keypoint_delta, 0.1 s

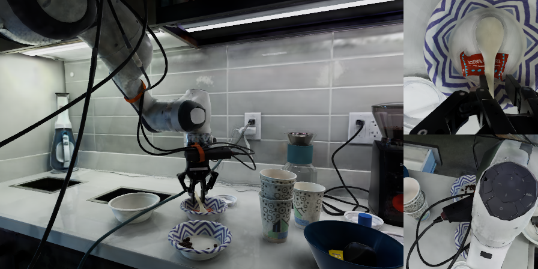R -16 279 750, -1 100 -2, -95 -1 -30, 29. Camera 323, 0 9 100, 100 1 0

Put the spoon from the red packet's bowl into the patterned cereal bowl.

R503515497498499503507500505
